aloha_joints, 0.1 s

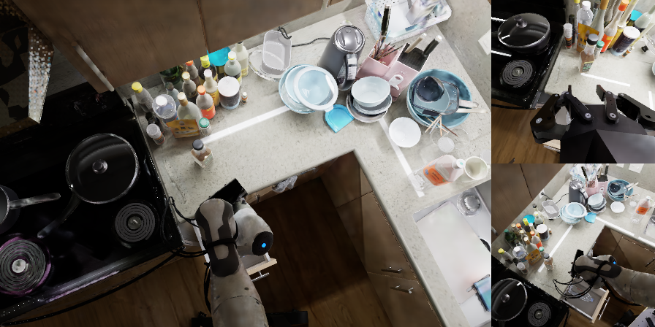R joints -7 17 15 -125 85 167 73, 641 74 236, 54 36 -76, 56 -83 0, 62. Camera 444 6 1464, 23 -2 -97, -7 -100 1
[-0.120, 0.294, 0.264, -2.184, 1.482, 2.912, 1.268, 0.70]

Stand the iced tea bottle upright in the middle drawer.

[-0.101, 0.412, 0.255, -2.021, 1.396, 2.913, 1.370, 0.77]
